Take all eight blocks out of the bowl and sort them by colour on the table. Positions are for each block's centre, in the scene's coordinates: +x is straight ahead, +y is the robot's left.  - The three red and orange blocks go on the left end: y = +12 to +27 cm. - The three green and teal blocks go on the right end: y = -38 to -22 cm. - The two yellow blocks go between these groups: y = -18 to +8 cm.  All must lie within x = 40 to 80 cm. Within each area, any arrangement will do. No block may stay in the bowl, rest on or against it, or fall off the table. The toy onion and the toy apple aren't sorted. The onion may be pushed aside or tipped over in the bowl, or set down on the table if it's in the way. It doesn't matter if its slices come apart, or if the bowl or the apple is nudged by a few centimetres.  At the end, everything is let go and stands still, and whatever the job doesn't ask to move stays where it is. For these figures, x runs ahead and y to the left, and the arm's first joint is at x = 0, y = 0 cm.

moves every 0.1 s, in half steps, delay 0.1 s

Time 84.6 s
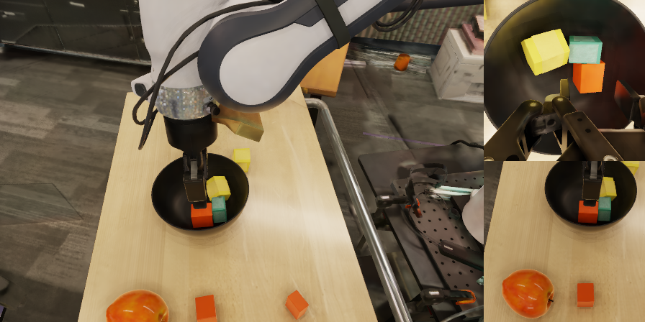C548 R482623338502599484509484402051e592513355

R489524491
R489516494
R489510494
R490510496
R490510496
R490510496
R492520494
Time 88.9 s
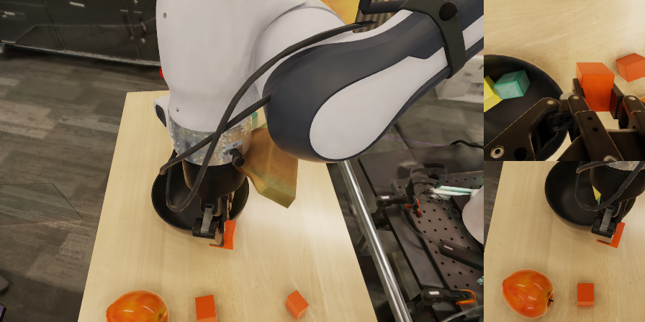C548 R491614315500600491483491402028e601507347

R510490504503506500490
R508492503
R508494503
R507498501
R504500501
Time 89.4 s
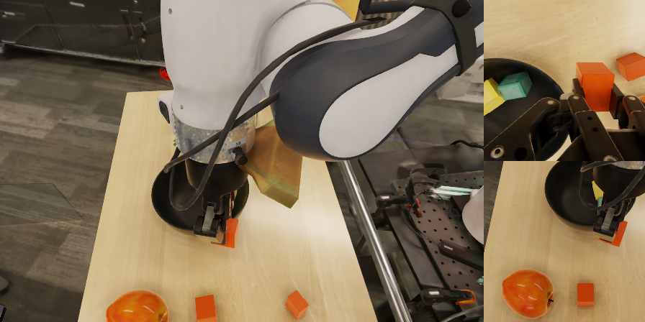C548 R492613315499600492481492402028e602507347

hold
hold
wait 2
R509514480501506499490
R519526456503514500490
R527538437506522500490
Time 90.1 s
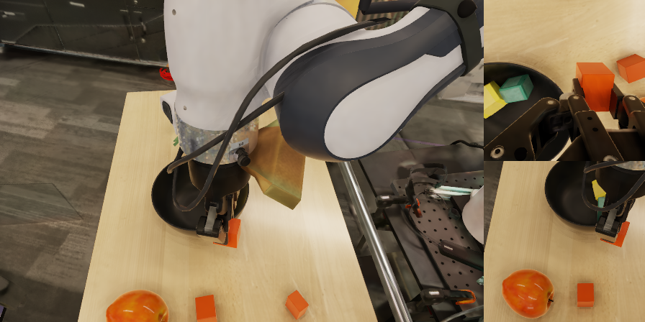C548 R493613315500600493479493403028e603507347

R529546424507526501490
R529552421507528501490
R526556424507530501490
R522564434506528500490
R514568441506528500490
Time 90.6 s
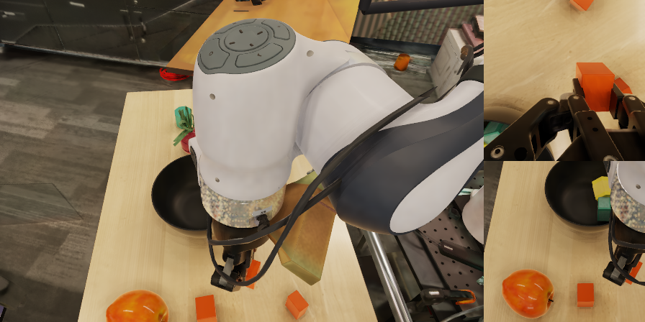C548 R500621302500600498463498407028e603507343

R506566458504522501490
R499562470503516500490
R493552484501510501490
R489544491
R487534496
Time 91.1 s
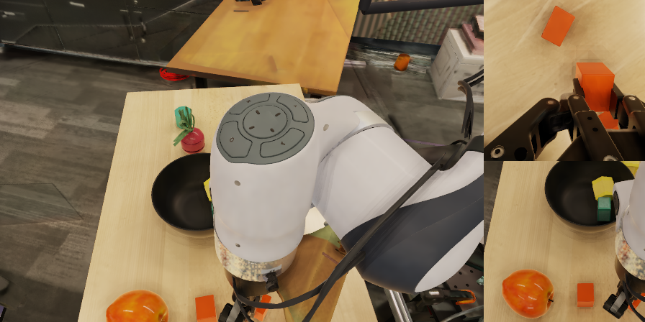C548 R503630296501600500453501412028e599509341

R487528496
R487520496500500503516
R489514497500500503516
R490512496500500503516
R490510496499500501509
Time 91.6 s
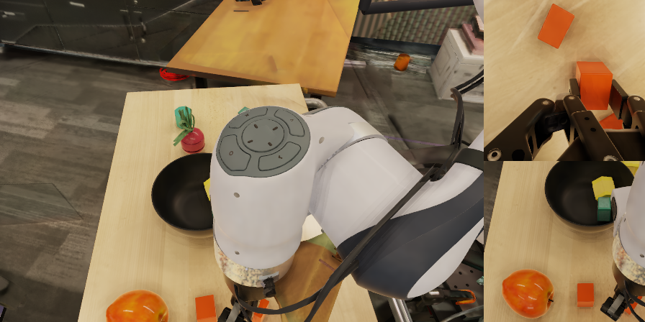C548 R503633296500600500452500412039e598510341

R490482496500502500500
R492454497
R484434515503514497500
R483420537504526493500
R478424558504534490509
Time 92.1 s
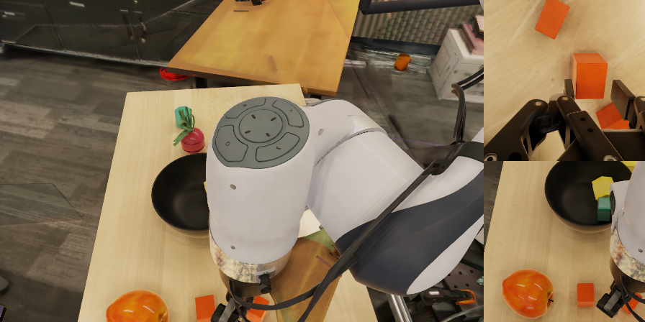C548 R501629297499600501449501414044e598509341

R474436568506540489509
R473450572506544486512
R471460573504546484500
R468468573503546483506
R464474572503546483500
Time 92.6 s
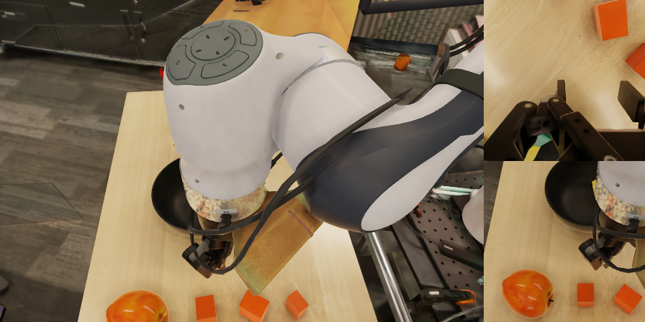C548 R496619312504600507430508429057e599509342

R461480572503548483500
R460482568503548483500
R469488542500534486500
R470490535499530487500
R473492530497526489500
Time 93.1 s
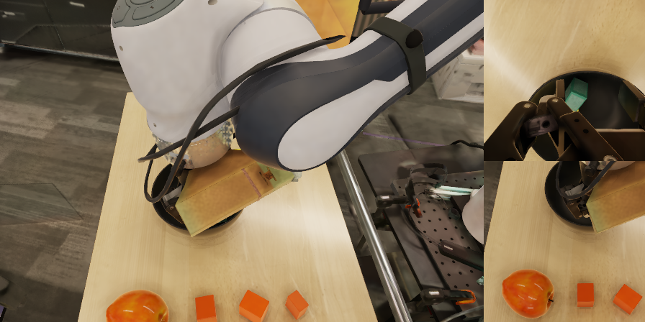C548 R491616327512599510414515451058e595511345

R476490530497526489500
R480490520496520490500
R482496515494518489500
R484500510493516490500
R486502508494514491500
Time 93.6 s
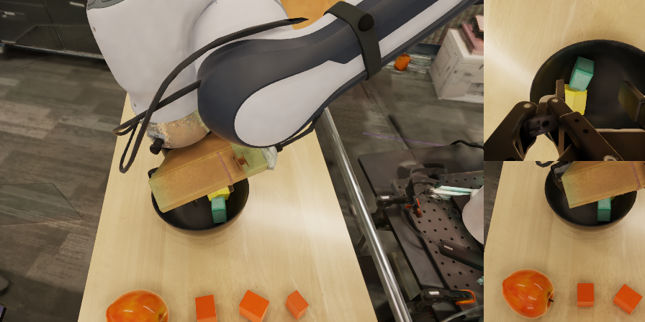C548 R487615334516598510409519463058e591514346

R487502507494512491500
R489500506494510491500
R489500506494510491500
R489500506494510491500
R491500503493510493500
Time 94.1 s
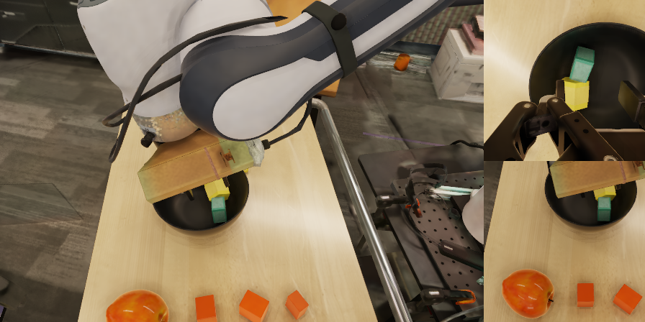C548 R486616338518598510407520469058e588516346

R492498497493508493500
R496496493492506494500
R497494489492504494500
R499494487492502494500
R499494487492502494500
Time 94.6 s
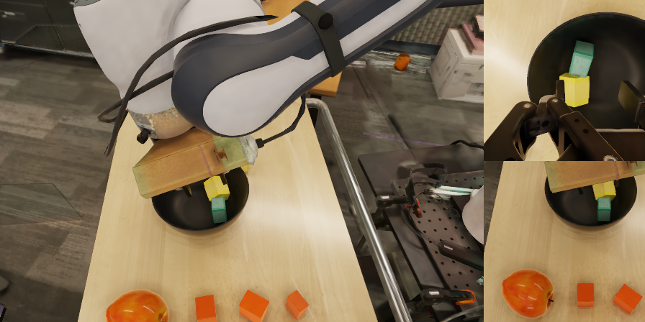C548 R485616339519598510406521471058e587517346

R499494487492502494500
R497496491494502494500
R497498494
R497500497
hold
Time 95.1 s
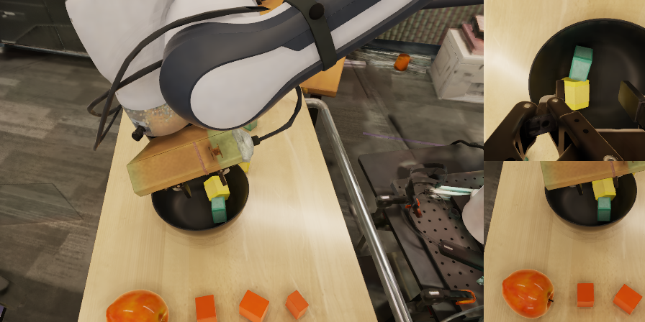C548 R485616338521597507406522473058e586517346

hold
hold
hold
hold
R508526503500500500494
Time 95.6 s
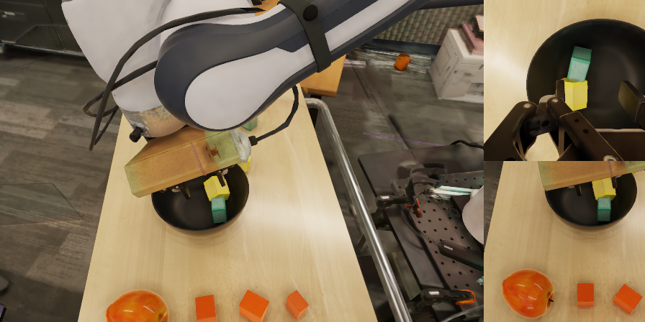C548 R484616338522597507407523472058e585518346

R516552504500500500494
R518568504500500500495
R518576504
R514562503
R511546503
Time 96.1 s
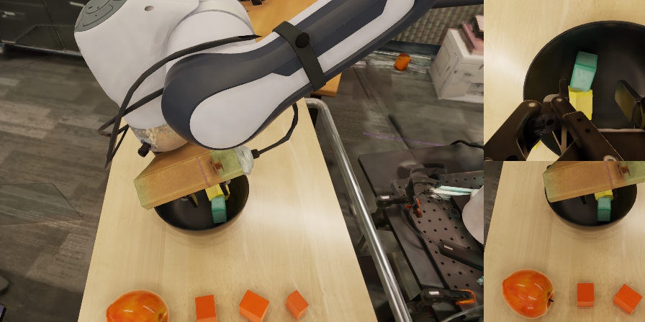C548 R486624338524597506407525472052e584519347

R507528501
R506516503
R504510501
R504508501
R504508501
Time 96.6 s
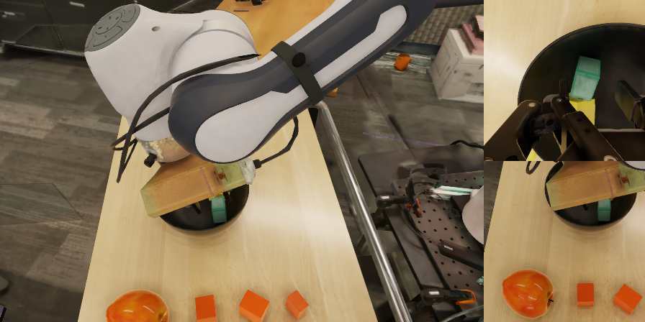C548 R487628338524597506407525472052e583520347

R504508501
R508512503
R510512504
R510510504
R510508504
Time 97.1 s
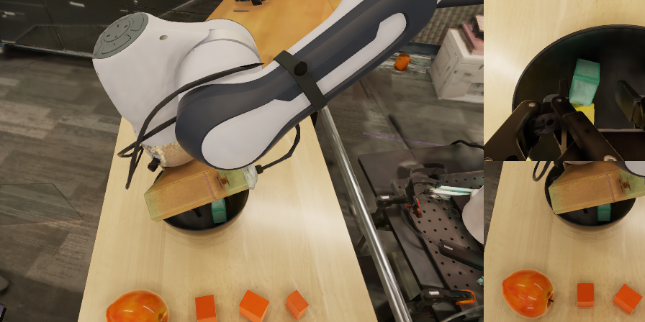C548 R487631338522597506407523472052e583520347

R507506504
R507504504
R506502503501500501460
R506500503501500501460
R503498503501500501460
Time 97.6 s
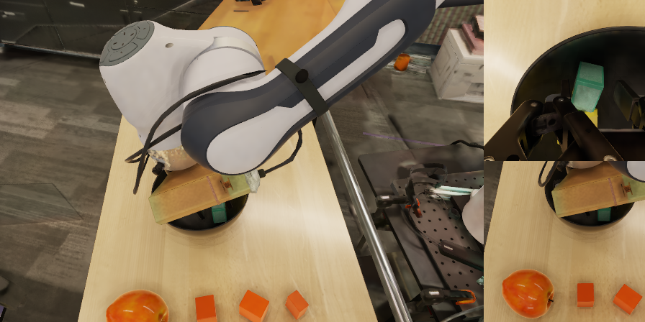C548 R488633338522597506407523472045e583520347

R503496503501500501461
R503494503501500501470
R503494503501500501476
R500476503501500501476
R499458501501500501476
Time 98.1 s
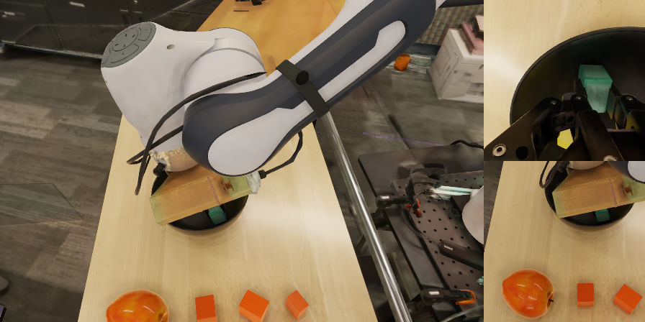C548 R488633338522597506407523472024e584519347

R492428500
R490404499
R487390507501496499490
R483386517503490500490
R484402538503486503490
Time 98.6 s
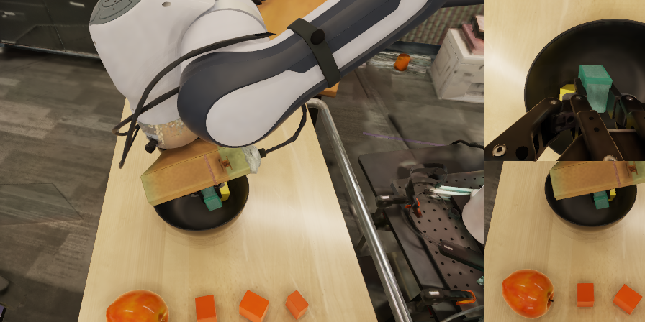C548 R486620339519598506406520471024e587516347

R488422559503484503490
R492442578506482503490
R497454588506480503490
R499462591506478503490
R502466591507478504490
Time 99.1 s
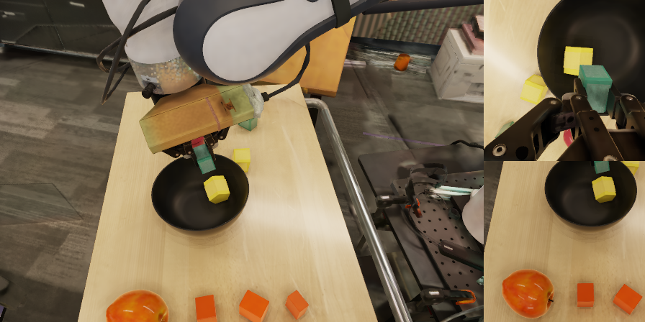C548 R483607349514599507409516462024e592513350

R505478565507484501490
R505482559507484504490
R503486554507484504490
R503486554506484506490
R504490544506488503490
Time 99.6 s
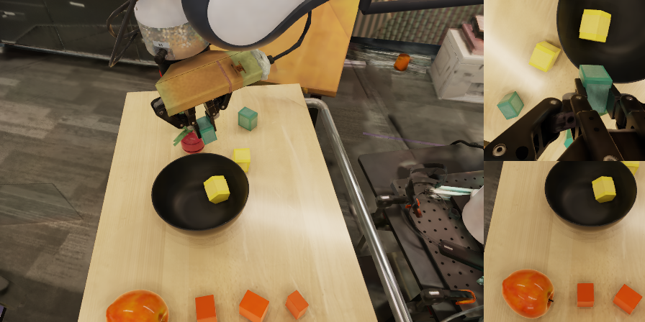C548 R483603361510599510412514454024e594511352

R504490541506490503490
R501492535506490503490
R501492533506492503490
R501492533506492503490
R501492530506492503490
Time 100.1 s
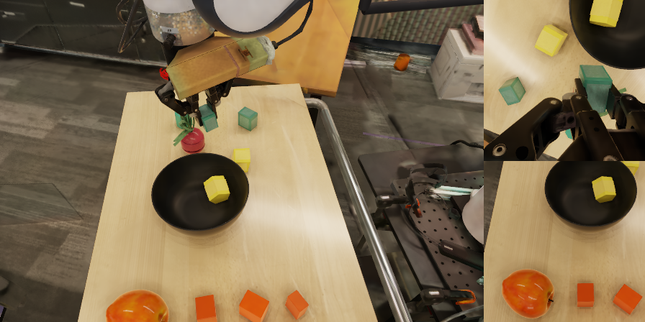C548 R484602366508599510415512449024e596510353

R501492530506492503490
R501492530506492503490
R501492527506494503490
R501494521506494503490
R501496516506496500490
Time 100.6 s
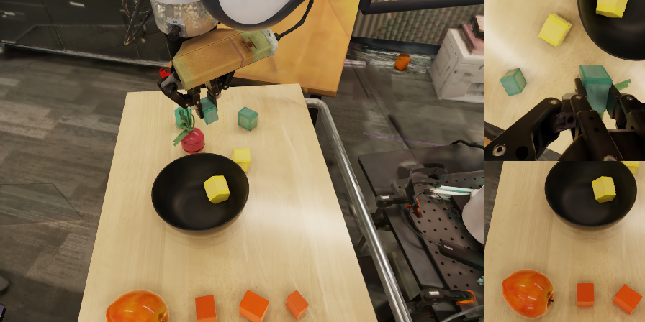C548 R483601370506599511416511447024e597509354

R501498513506496500490
R501498510
R501498510
R500498508
R500498506
